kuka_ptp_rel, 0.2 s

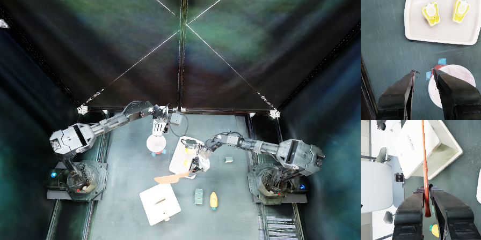R joints -28 1 31 70 58 -51, 13 -53 173, -58 61 -54, 67 -1 -74, 4. L joints 36 13 -2 -17 64 50, 234 58 173, -7 -36 -93, -99 17 1, 25. Camera -163 7 1121, 43 -1 -90, 1 -100 2

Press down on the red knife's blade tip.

R: PTP_REL {A1 1.52, A2 4.82, A3 -0.33, A4 6.43, A5 3.24, A6 -1.44}
R: GRIP(0.0)
L: GRIP(25.8)
